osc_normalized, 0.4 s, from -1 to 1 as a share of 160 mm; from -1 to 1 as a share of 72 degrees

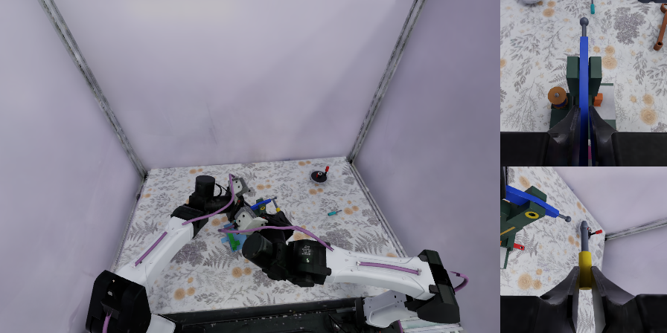R 248 -51 306, 97 -2 -23, 17 -57 81, 13. L 332 30 229, 25 -91 -33, -96 -27 1, 8. Camera -95 53 879, 70 -5 -72, -9 -100 -2

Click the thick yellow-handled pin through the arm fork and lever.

[-0.047, 0.084, -0.402, -0.064, -0.024, 0.064, 1.00, 0.000, 0.000, 0.000, 0.000, 0.000, 0.000, 1.00]
